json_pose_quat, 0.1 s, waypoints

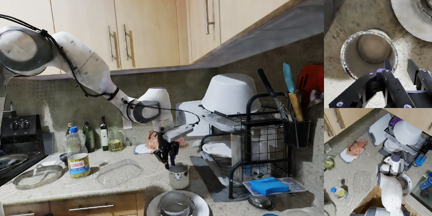R 598 -118 114, 10 -1 -99, -99 7 -10, 31. Camera 88 -642 457, 68 73 -12, 72 -69 -8
{"arm": {"position": [0.598, -0.118, 0.114], "rotation": [0.033, -0.682, 0.729, -0.041], "gripper": 0.031}}

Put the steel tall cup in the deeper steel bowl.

{"arm": {"position": [0.601, -0.115, 0.113], "rotation": [0.036, -0.684, 0.727, -0.039], "gripper": 0.030}}
